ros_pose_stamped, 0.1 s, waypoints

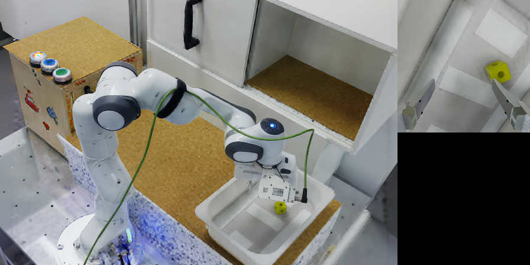R 358 -378 82, 13 -1 -99, 49 -87 8, 80. Camera -556 -818 1198, 58 47 -66, 67 -74 6
pose: {position: {x: 0.3576, y: -0.3785, z: 0.0816}, orientation: {x: 0.965, y: 0.254, z: 0.064, w: 0.022}}
gripper: {position: 0.0796}

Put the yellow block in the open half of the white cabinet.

pose: {position: {x: 0.3781, y: -0.4127, z: 0.0769}, orientation: {x: 0.936, y: 0.345, z: 0.067, w: -0.007}}
